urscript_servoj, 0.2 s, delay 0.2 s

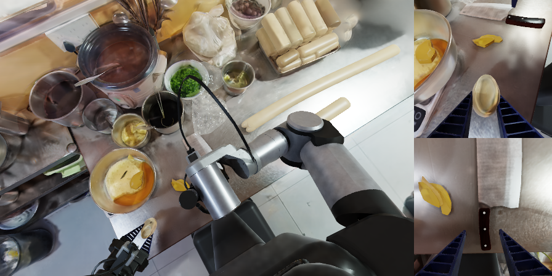R joints -56 -31 58 -125 -56 108 2, 230 -50 77, 8 1 -100, 0 -100 -1, 56. L joints 25 96 -29 -134 23 -3 80, 207 203 77, 38 -65 -66, -90 -43 -10, 35. Camera 230 -40 772, 20 -12 -97, -51 -86 0
servoj([-0.9701, -0.5375, 1.0131, -2.1739, -0.9705, 1.8777, 0.0322]) # right
rq_move(117) # right
servoj([0.4314, 1.6684, -0.4984, -2.3430, 0.4060, -0.0468, 1.3961]) # left
rq_move(168) # left

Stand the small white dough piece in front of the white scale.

servoj([-1.0412, -0.5833, 1.0744, -2.1725, -1.0203, 1.8066, 0.0764]) # right
rq_move(134) # right
servoj([0.3636, 1.6281, -0.6363, -2.1797, 0.2981, -0.1398, 1.4297]) # left
rq_move(173) # left
